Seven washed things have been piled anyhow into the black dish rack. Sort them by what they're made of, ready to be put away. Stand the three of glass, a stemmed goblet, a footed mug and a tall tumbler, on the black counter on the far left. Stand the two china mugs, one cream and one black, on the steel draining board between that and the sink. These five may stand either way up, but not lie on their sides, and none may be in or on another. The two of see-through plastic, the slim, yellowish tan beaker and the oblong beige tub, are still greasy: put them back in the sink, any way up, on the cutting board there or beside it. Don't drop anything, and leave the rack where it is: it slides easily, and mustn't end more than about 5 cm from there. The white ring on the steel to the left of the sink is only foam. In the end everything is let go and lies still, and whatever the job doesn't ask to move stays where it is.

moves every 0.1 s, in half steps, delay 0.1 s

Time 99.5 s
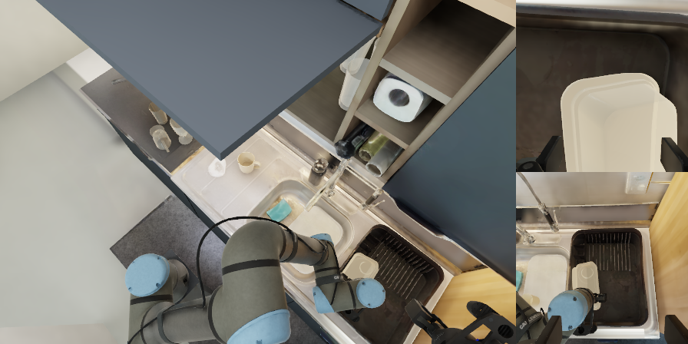C564 R591670252530589535574501433088 L587796276511599511424501565085

L515502473
L517500472
L517500472
L516500474
L513502477
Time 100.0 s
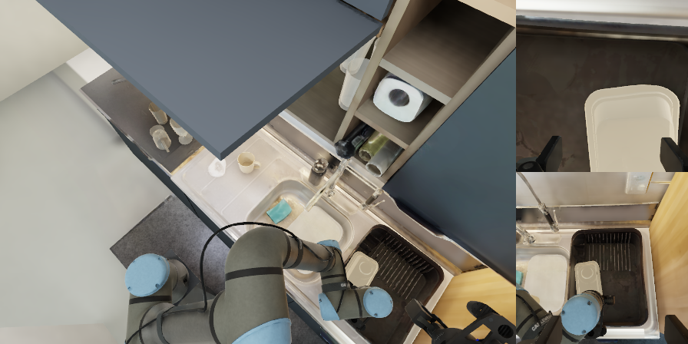C564 R591670252530589535574501433088 L591796270511599510424501565085

L508488486
L504476493
L501474499
L500478511507500493500
L499484521515498487500
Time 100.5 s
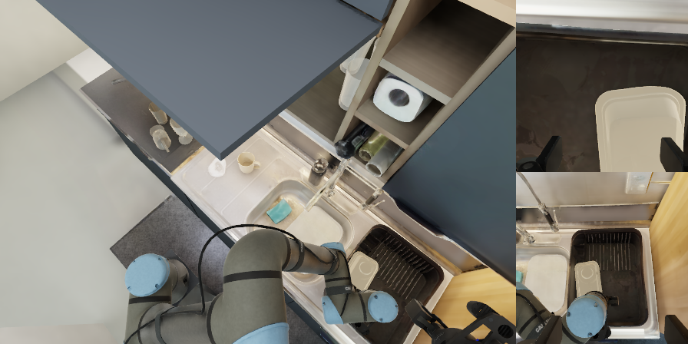C564 R591670252530589535574501433088 L592793269511599511424501565085

L497484524518498487500
L498486520517498488500
L498486520514498488500
L499486518514498488500
L501488517512498490500
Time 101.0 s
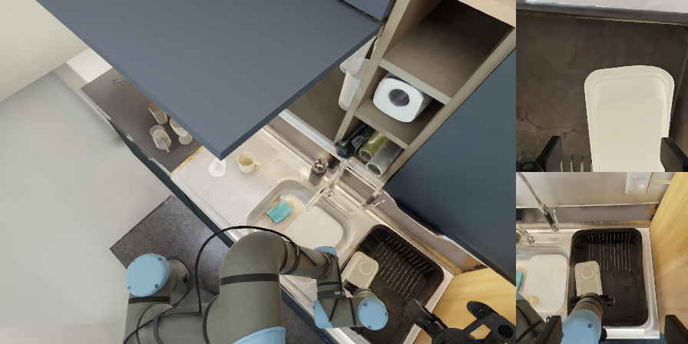C564 R591670252530589535574501433088 L592791274521595524423501563085

L499488516511500491500
L498490514511500491500
L496492513510500493500
L499492510510500493500
L499494510508500494500
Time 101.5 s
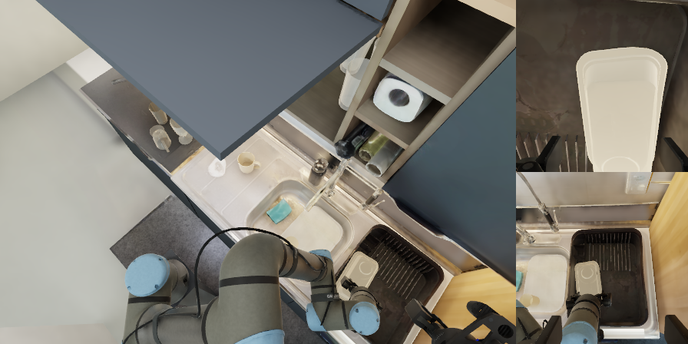C564 R591670252530589535574501433088 L591788277526591532422501563085

L497496509507500496500
L497498506506498497500
L497498506506500497500
L499498504506500497500
L497496506504500496500
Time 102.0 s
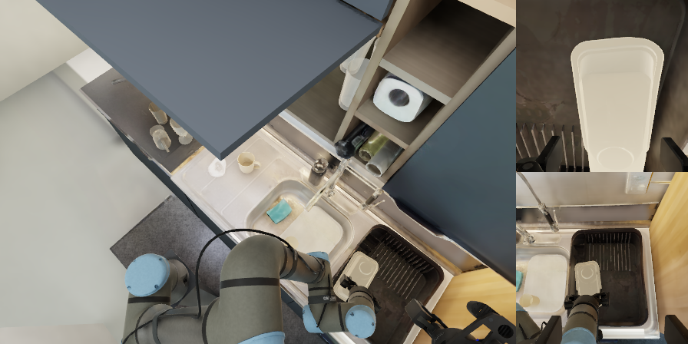C564 R591670252530589535574501433088 L591787279530588537422500563085

L499498504
L499498504503500497500
L500498506504500498500
L499498507506500497500
L497498503
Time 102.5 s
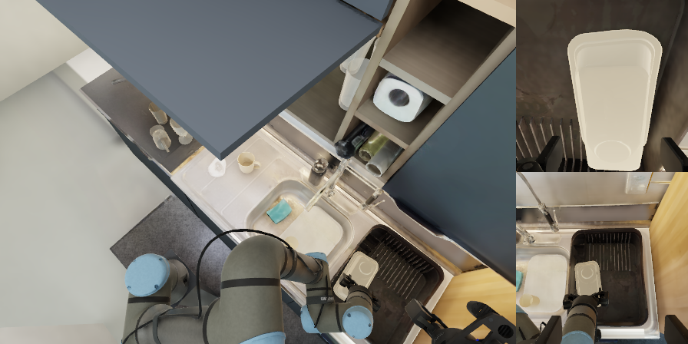C564 R591670252530589535574501433088 L591787281532586539422500562085

L497498503506500497500
L497498503
L499498504504500496500
L499498504
L500498506503500497500
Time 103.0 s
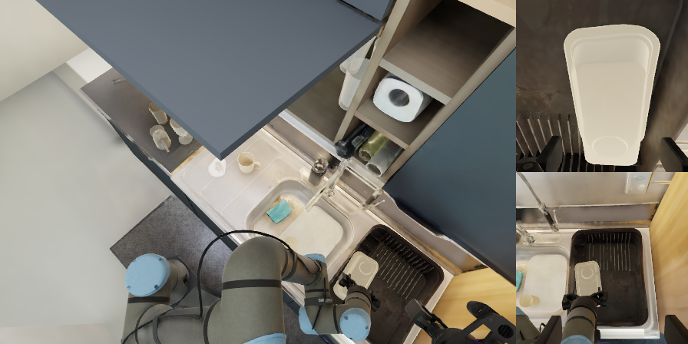C564 R591670252530589535574501433088 L591786282534584542422501562085

L497498506504498498500
L499498504
hold
hold
hold
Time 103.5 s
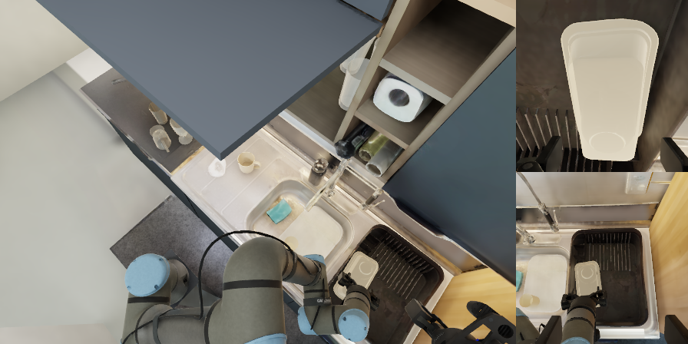C564 R591670252530589535574501433088 L591786283534583543421500561085

L503514500496498507500
L504524501491496513500
L507530501486496517500
L506530503486496517500
L507532501488494519500
L506530503489494517500
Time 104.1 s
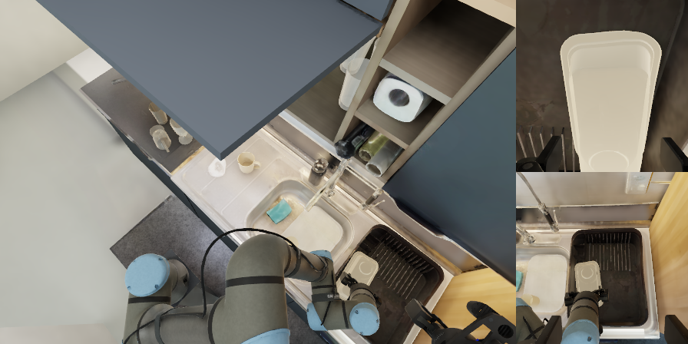C564 R591670252530589535574501433088 L592791282523590537420496560085

L507528507493496510500
L506528511
L505524510
L503520508
L503518508
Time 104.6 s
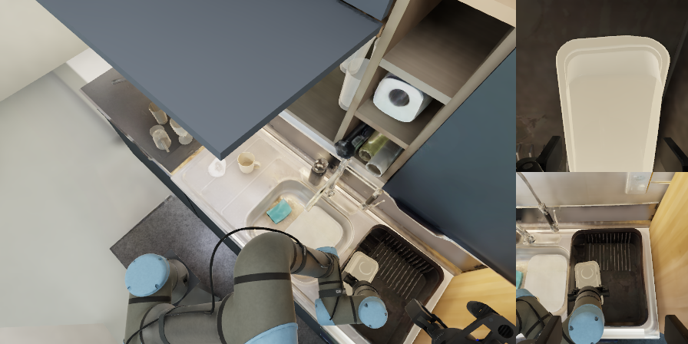C564 R591670252530589535574501433088 L593798284517592535419493558085

L503516508
L504512507
L504508504
L503506503
L500502503500500500460
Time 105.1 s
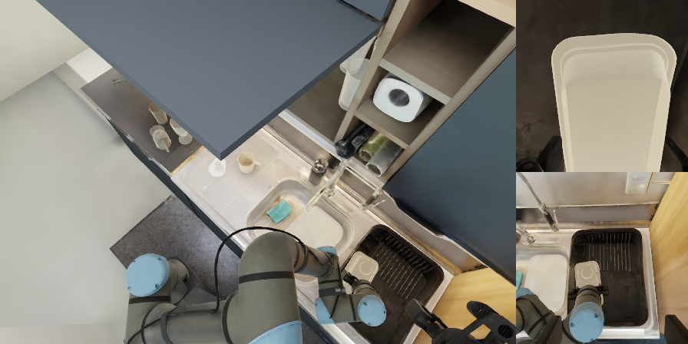C564 R591670252530589535574501433088 L594800285517592534419493558085

L500500503500500500460
L500500503500500500460
L500500500500500500460
L500500500500500500460
L500500500500500500460
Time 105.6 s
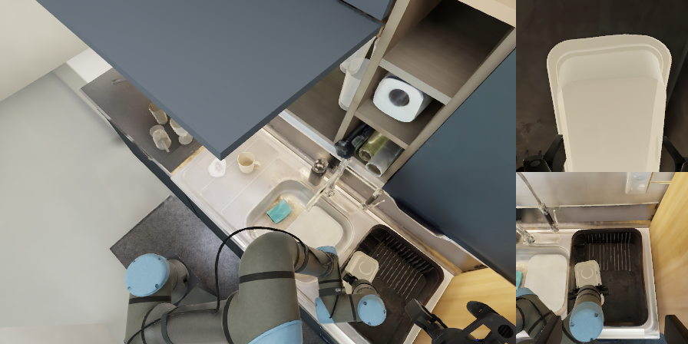C564 R591670252530589535574501433088 L594801285517592535419493558078

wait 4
L500496500
L500492500
L500480497
L500470497
L501464496
L500464494
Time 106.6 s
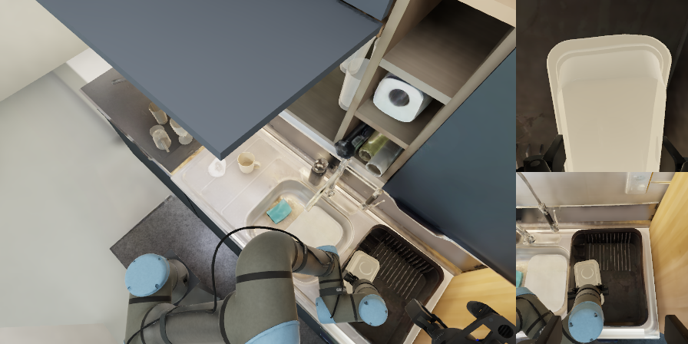C564 R591670252530589535574501433088 L594797285517592534419493558078

L500464494
L500466494
L501466496
L500466494
L501464496
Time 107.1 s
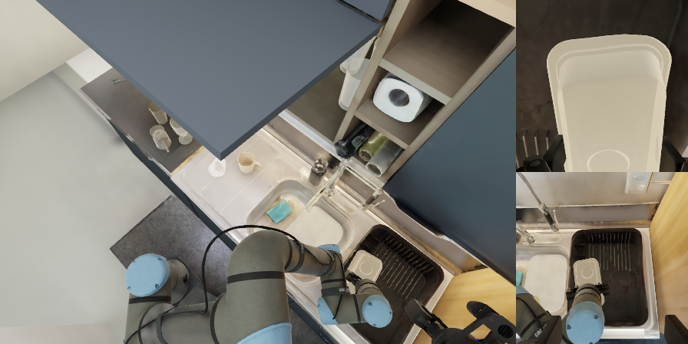C564 R591670252530589535574501433088 L594790284517592534419493558078

L500464494
L501464496
L501462496
L500464497
L501462499
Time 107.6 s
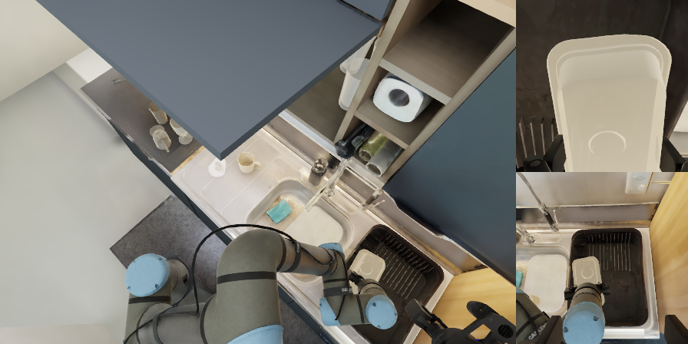C564 R591670252530589535574501433088 L594782283517592534419493558078

L501464499
L501464499
L501472499
L501484499
L501494499
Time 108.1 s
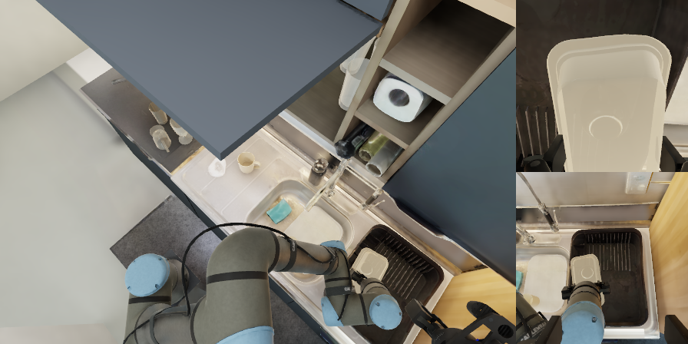C564 R591670252530589535574501433088 L594776283517592534419493558078

L501496499
L501496499
L501496499
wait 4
L475478548503500503490
L409434645509500508490
